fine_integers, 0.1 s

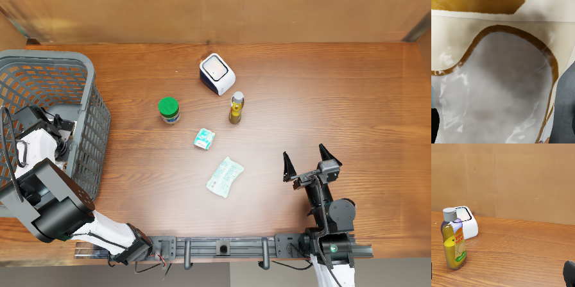R 242 -212 199, 98 20 0, 20 -98 1, 98. L 288 522 63, 6 36 -93, -6 -93 -37, 97. Camera 29 34 896, 33 -1 -95, -2 -100 0
24158,-21212,19946,-21200,-2176,-21191,9800,28816,52247,6304,-27657,1009,-732,9687

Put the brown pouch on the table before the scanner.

24159,-21223,19961,-21194,-2181,-21216,9800,28669,52714,6472,-27414,1039,-576,9795
